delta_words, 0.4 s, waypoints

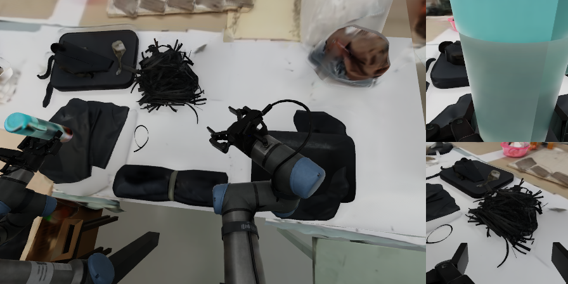R -6 549 202, -61 47 63, 72 0 69, 87. L -691 703 216, 15 31 94, 99 0 -15, 71. Camera 870, -4 97 23, 100 4 0

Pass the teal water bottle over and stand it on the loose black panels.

R right 0 open 1 L left 50 down 64 away 2 ccw 8 close 41
